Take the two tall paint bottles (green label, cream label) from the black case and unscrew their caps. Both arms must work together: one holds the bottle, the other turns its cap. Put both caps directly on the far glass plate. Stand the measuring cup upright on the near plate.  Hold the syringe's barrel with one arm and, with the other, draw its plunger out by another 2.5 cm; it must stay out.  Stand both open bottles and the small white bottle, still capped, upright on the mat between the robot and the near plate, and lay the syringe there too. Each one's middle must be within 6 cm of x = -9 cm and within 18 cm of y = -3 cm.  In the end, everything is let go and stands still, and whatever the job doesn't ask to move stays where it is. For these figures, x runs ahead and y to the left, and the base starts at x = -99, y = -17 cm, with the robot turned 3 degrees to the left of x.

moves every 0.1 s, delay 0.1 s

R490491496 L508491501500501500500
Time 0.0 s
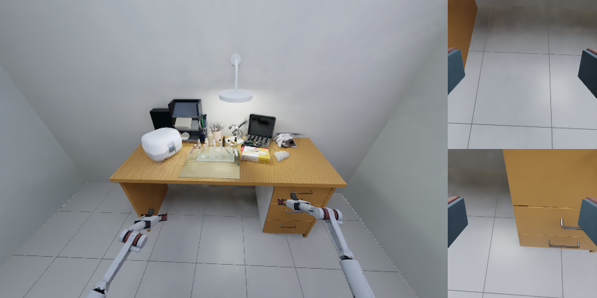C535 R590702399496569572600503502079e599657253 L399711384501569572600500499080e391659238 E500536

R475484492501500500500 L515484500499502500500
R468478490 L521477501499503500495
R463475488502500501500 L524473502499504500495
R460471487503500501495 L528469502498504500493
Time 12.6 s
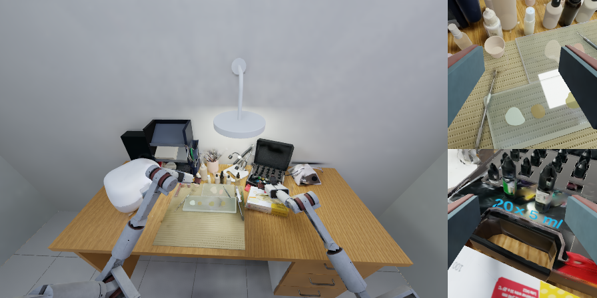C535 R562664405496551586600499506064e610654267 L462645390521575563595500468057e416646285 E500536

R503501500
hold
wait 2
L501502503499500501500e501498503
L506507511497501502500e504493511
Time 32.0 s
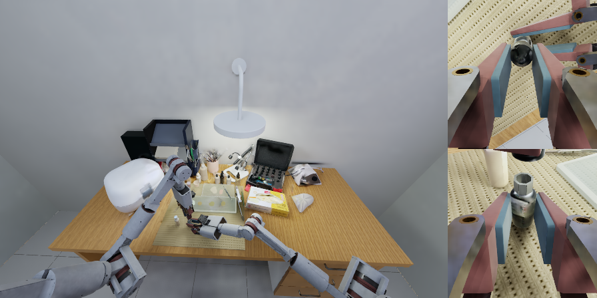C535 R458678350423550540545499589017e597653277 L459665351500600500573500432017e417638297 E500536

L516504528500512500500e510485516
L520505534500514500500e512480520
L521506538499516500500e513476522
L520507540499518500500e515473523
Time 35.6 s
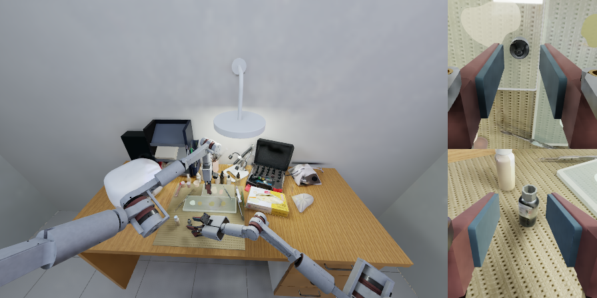C535 R461673347423550539544500590038e600653276 L479674395500600500500500400028e431602323 E500536

R509490501 L495493499
R509489501 L498494498500502500500
R510489501 L499494498
R508491501 L498495498
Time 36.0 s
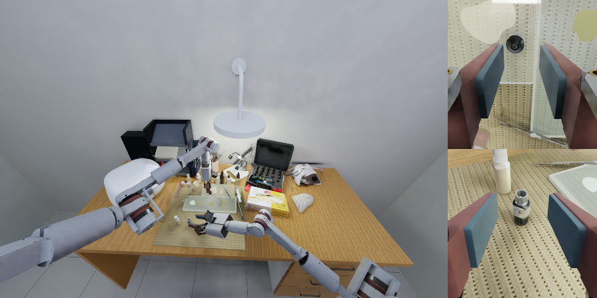C535 R465668347423550539544500590040e603652277 L478671395500600500497500400028e427601324 E500536

R507492503500501500508 L498495497501502500500e488497504
R508490504500501500508 L498494496501503500500e486496505
R509489504501500500506 L495495496500503501500
R509489505 L497494496500503500500
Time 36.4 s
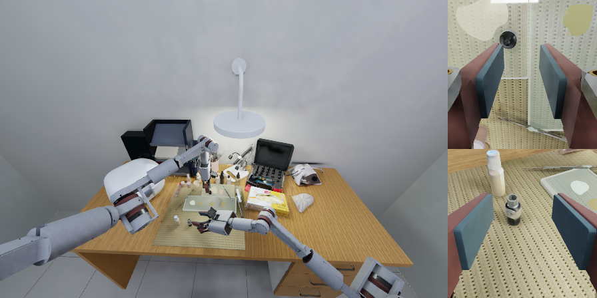C535 R469664348423550539545500589046e605652278 L477669393500600500494500400028e423601325 E500536

R509490505 L498494495500503500500
R509489505 L497495495500503500500
R509489505 L497495496500503500500
R505494503 L498497497e492496503
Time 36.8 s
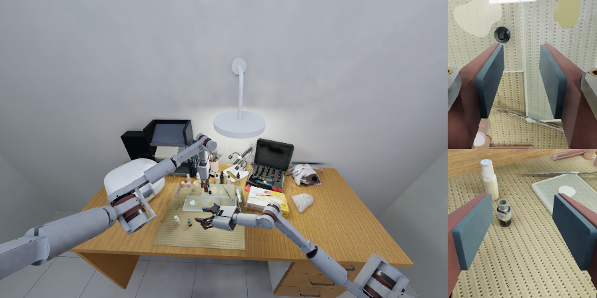C535 R472660350423550539545499589047e607650280 L476666391500600501490501401028e421601325 E500536

R505494503500500500508 L499497497500502500500e492496503
R508491504500500500508 L497496497
R508491504500500500505 L498495498500502500500
R507492503 L498497497
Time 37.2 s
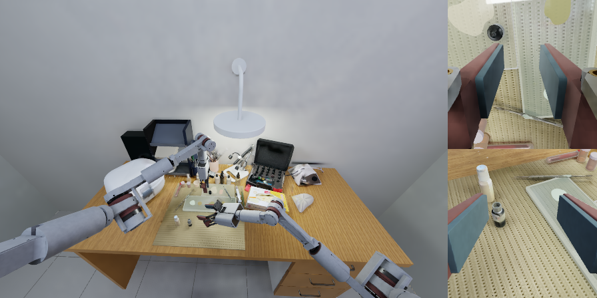C535 R475657351423550539545499589054e609649282 L475665389500600500487500401028e418601325 E500536

R506492503 L499497497500501500500
R505493503 L499497498
R505494503 L499497498500502500500
R505494503 L499498498
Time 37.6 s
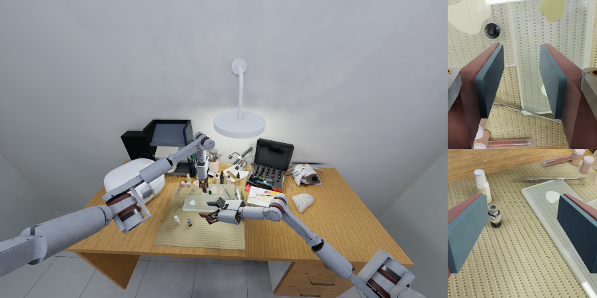C535 R478654353423550539545499589054e611648283 L475663388500600500485500401028e417601325 E500536

R504495503 L499498498
R504496502 L499498498500501500500
R503497501
R502497502 L500499499
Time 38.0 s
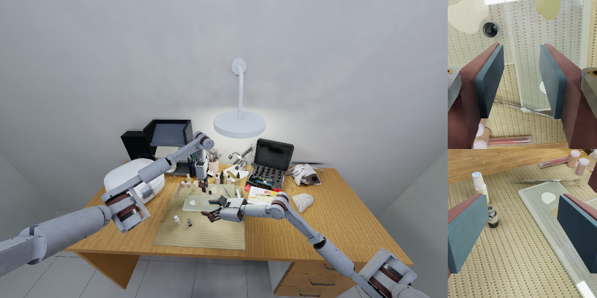C535 R479652353423550539545499589054e612648284 L474662388500600500483500401028e416601326 E500536

R502496501 L499499499
R503496501 L499499499500501500500
R503497502 L499498499
R503497502 L500498499500501500500
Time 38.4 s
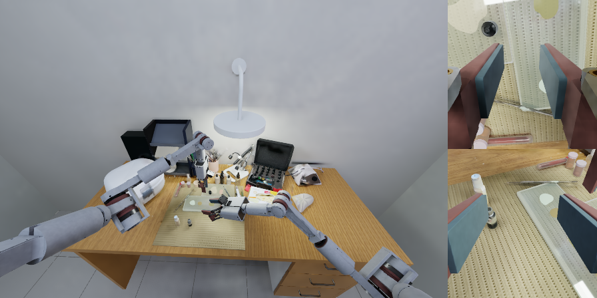C535 R480650354423550539545499589054e613647285 L474662387500600500482500402028e416601325 E500536

R503496501 L500498499
R503496501 L499498498500501500500
R503496502 L499499498
R503496502 L500499499
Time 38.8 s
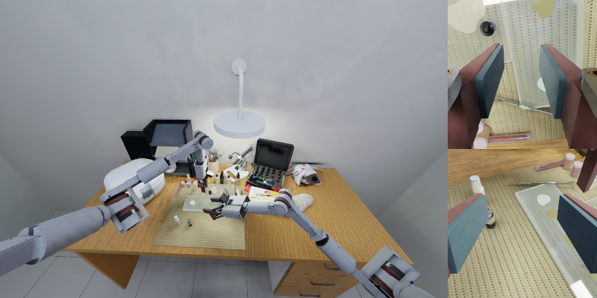C535 R482649354423550539545499589054e613647285 L474661387500600500481500402028e415601325 E500536

R503497502 L499498499500501500500
R502498501
hold
hold
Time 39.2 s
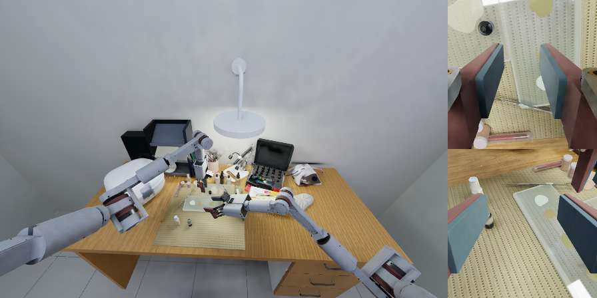C535 R482648355423550539545499589054e614646286 L473660386500600500480500402028e415601325 E500536

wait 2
R502501504500502500500e500500499
R509503516500506500500e498502497
R518506531499512500500e497503495
R528509542499517500500e495505493
R537512550500520500500e494506490
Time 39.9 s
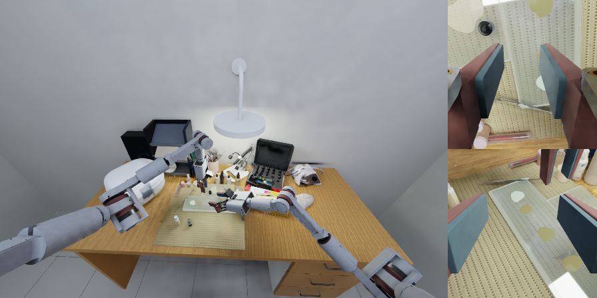C535 R489650365429551549557499582054e613647284 L473660386500600500480500402028e415601325 E500536

R547514555500524500500e493507489
R557516555499526500500e493507488
R563516551500526501500e493507487
R568516546501526501500e493507486
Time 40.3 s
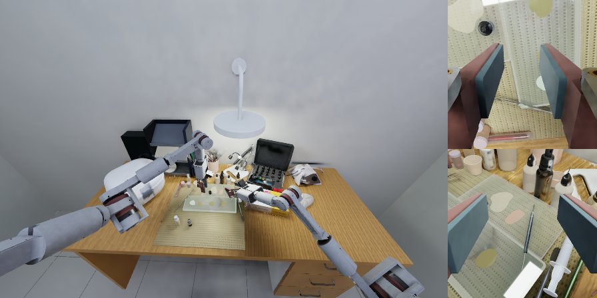C535 R512656390452551572583500555054e611650280 L473660386500600500480500402028e415601325 E500536

R570516539501525500500e492506487
R566514531501523500500e492505489
R560513523501520500500e493505490
R551511516502517500500e495504491
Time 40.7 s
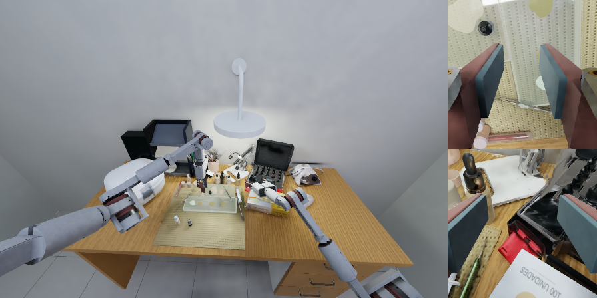C535 R541661407482548586598499521054e608652274 L473660386500600500480500402028e415601325 E500536

R539508510502512499500e497503493
R520505504500506500500e498502496
R507502501e499501499
hold
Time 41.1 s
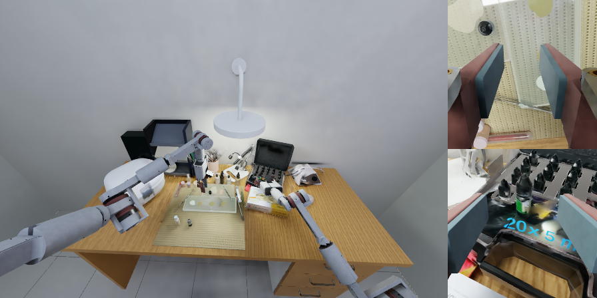C535 R555664411495547588600499506054e607654272 L473660386500600500480500402028e415601325 E500536

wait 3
R500505502500500500495
R500509504500500500495
R500510504500500500490
R500510504500500500490
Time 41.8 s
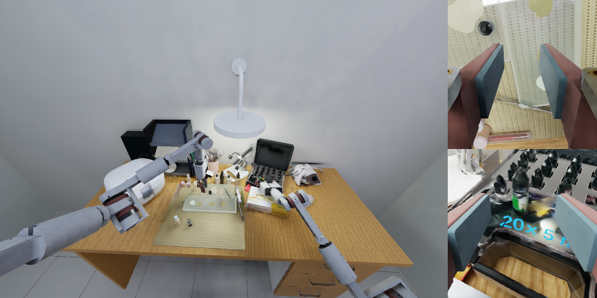C535 R556666412496547588600499505049e607654272 L473660386500600500480500402028e415601325 E500536

R500506503500500500491
R500505504500500499491
R500505505500500500494
R499504504
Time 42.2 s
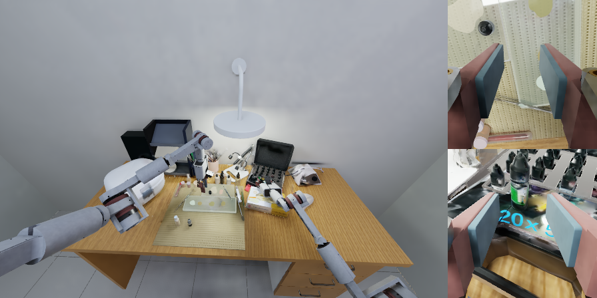C535 R556670414496547588600499505035e607654272 L473660386500600500480500402028e415601325 E500536

R500502502
R500502503
R500502504
R500502504
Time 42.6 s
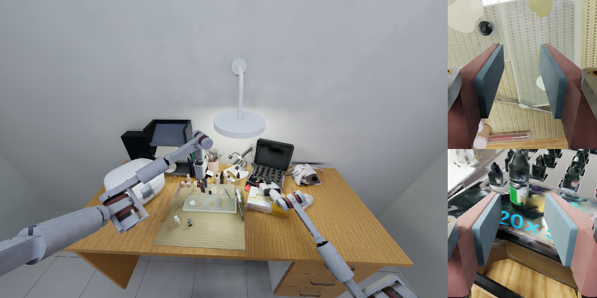C535 R556671415496547588600499505034e606653273 L473660386500600500480500402028e415601325 E500536

R499502504
R499502504
R500501502
hold
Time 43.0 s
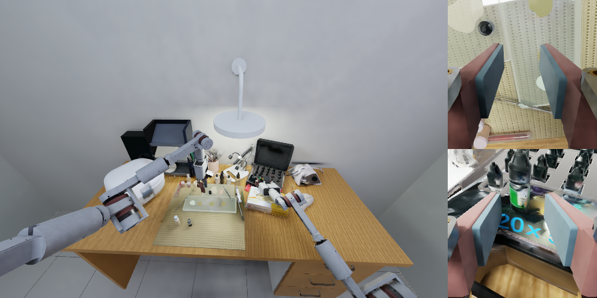C535 R555672417496547588600499505034e606653274 L473660386500600500480500402028e415601325 E500536

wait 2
R499500504
R497501508
R498502509501500499495
R499502507500500499495
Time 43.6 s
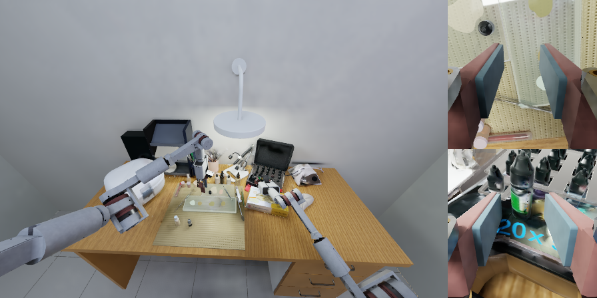C535 R555672419496547588600499505033e605652275 L473660386500600500480500402028e415601325 E500536

R499502503500500500490
R499500501500500500490
R500500500500500500490
R500499500500500500490
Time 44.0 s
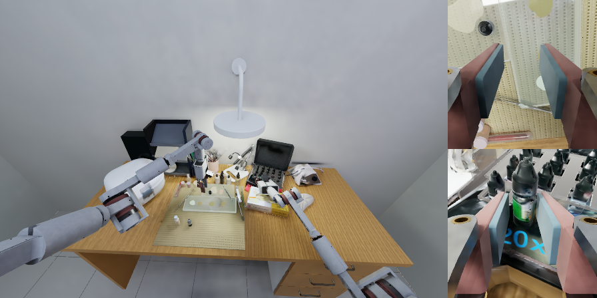C535 R554672420496546588600499505020e604652276 L473660386500600500480500402028e415601325 E500536

R500500500500500500491
R500500501500500500492
R501501500500500500495
R500499500500500500495
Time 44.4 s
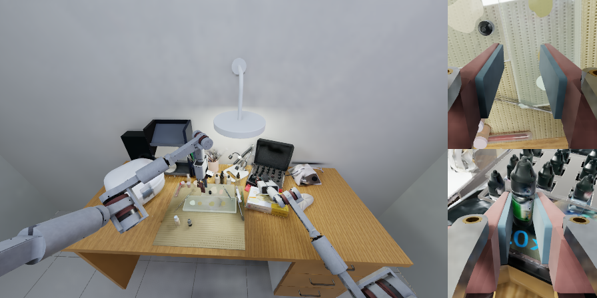C535 R554672421496546589600499505015e604652276 L473660386500600500480500402028e415601325 E500536

R500492499500500500505
R500482500
R500473495
R500465491
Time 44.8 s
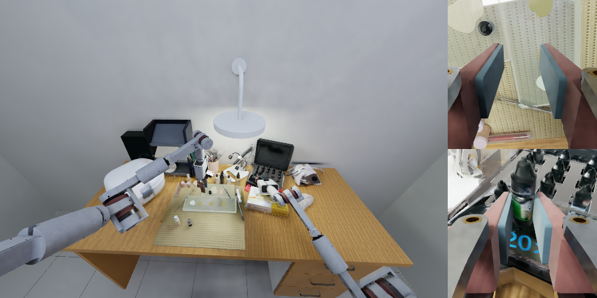C535 R553668419496547588600499506015e604652277 L473660386500600500480500402028e415601325 E500536

R500463488
R501464486
R500472489
R500479492
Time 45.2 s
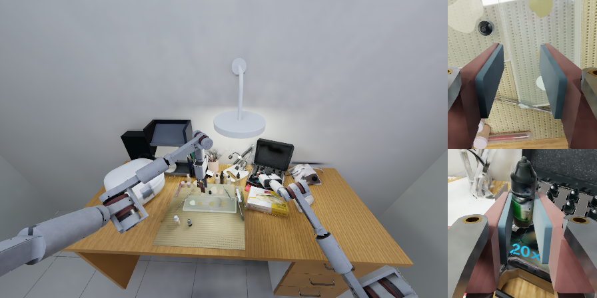C535 R553653414495546588600499506015e605651278 L473660386500600500480500402028e415601325 E500536

R500489496
R500498500
hold
hold
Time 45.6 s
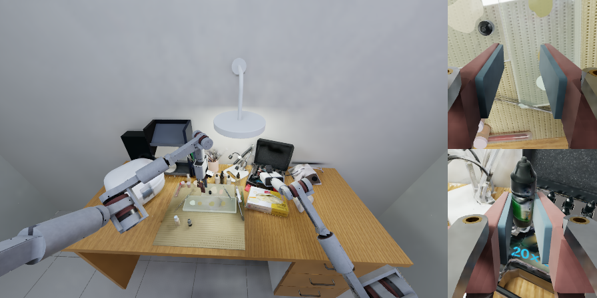C535 R553649412495546589600499506015e605651278 L473660386500600500480500402028e415601325 E500536

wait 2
R492501498499498500500e499500501
R469506493499491499500e500500500
R441513484500482497500e503500499
R420519472500476497500e505500499
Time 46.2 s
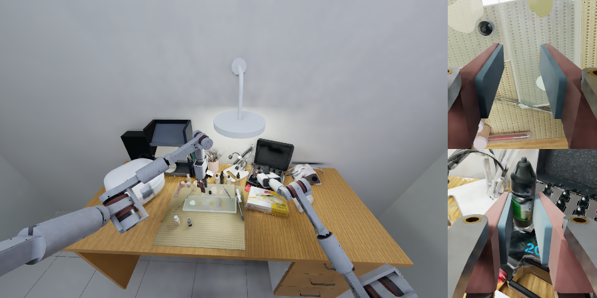C535 R544651410487547587599498516015e605651279 L473660386500600500480500402028e415601325 E500536

R408524459499471497500e505500499
R403528445499468498500e506500499
R406528434499468499500e507500499
R415529427499470500500e507500500
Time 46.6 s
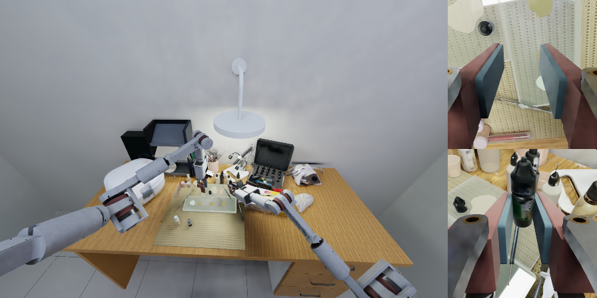C535 R503661389451548573581495558015e607651278 L473660386500600500480500402028e415601325 E500536

R428527426499473502500e507500500
R443525429498477502500e507500500
R459519441498482502500e505499500
R473514456499487502500e504500500
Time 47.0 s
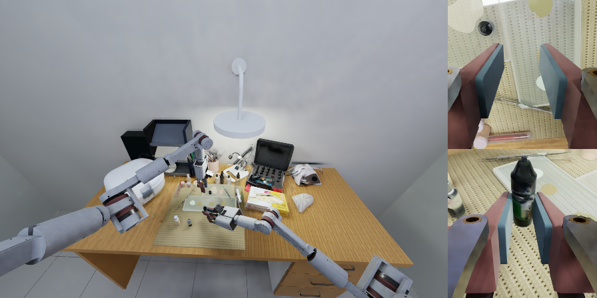C535 R474671358426548548553498585015e610651278 L473660386500600500480500402028e415601325 E500536

R485509474499493501500e503500500
R495504491e500500501
R499501498
hold
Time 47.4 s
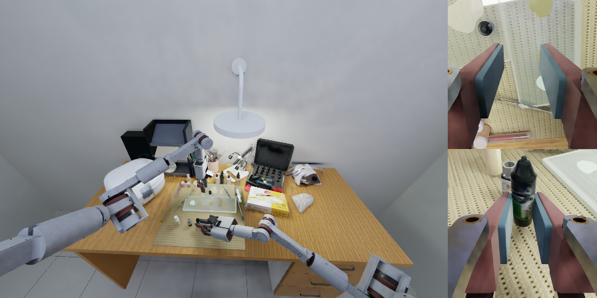C535 R469675348421547540545499589015e611651278 L473660386500600500480500402028e414602325 E500536

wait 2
L500500497501502500500e497503499
L500499488501508500500e492507497
L499500476500515500500e486512495
L499500466501521500500e480515493
L497502457501524500500e476518491
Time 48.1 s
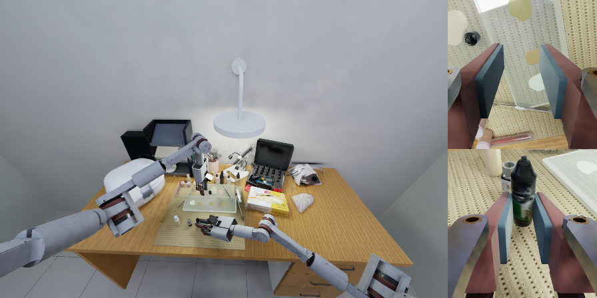C535 R469675348421547540545499589015e611651278 L474660379500600501464502407028e410605324 E500536

L494503450500526500500e475519489
L491503447499526501500e476518488
L491503451499523501500e479515489
L492502461499518500500e483512491
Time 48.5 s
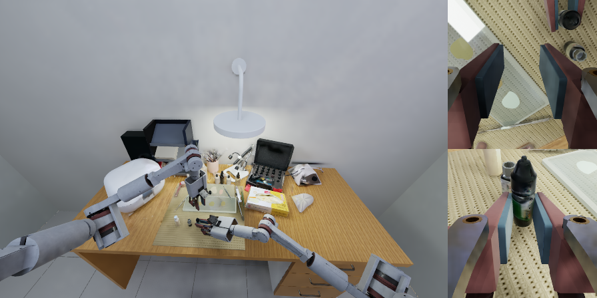C535 R469675348421547540545499589015e611651278 L472660357500600501431501428028e401612320 E500536

L494501476500511500500e489507494
L498501491500504500500e495502498
L500501498
hold
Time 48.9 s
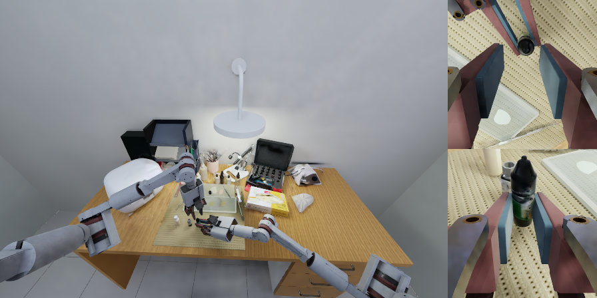C535 R469675348421547540545499589015e611651278 L470661348500600501421501438028e397615317 E500536

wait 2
R500501500 L499502500
R500503501 L500504500
R500504501 L500505500e510517489
R500503500 L500504500e514521487
R500503500e496504493 L502505498
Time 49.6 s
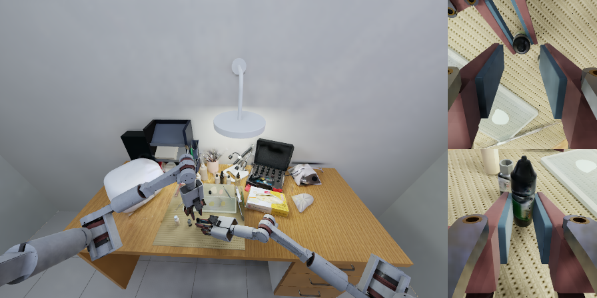C535 R469675349421547540545499589015e611651278 L469663348499600501421500438028e398618315 E500536

R500504500e496504492 L500505500
R500504499 L500504500e508512492
R500503500 L500504500e510514490
R500503500 L502505499
